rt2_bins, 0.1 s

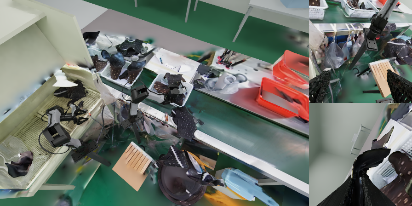R -38 -697 285, 63 -77 -8, -34 -18 -92, 13. L 172 70 251, -23 -85 -48, -95 8 31, 94. Camera -562 -57 1315, 40 -31 -86, -61 -80 0

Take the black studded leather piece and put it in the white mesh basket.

0 127 128 123 128 128 128 255 128 128 128 128 128 128 0
